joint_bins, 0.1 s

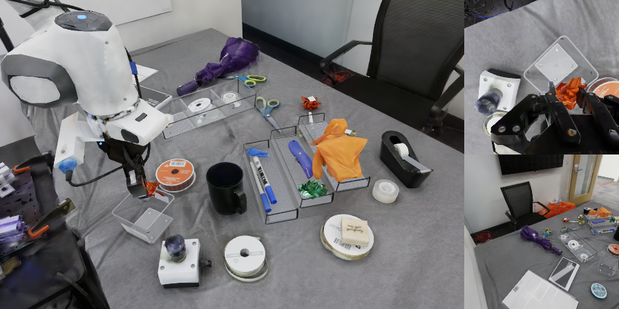R joints -29 7 -8 -149 1 156 -21, 348 -262 121, -1 1 -100, 31 95 0, 33. Camera 273 -745 601, 39 64 -66, 82 -57 -6

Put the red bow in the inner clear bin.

128 128 128 128 128 128 128 1
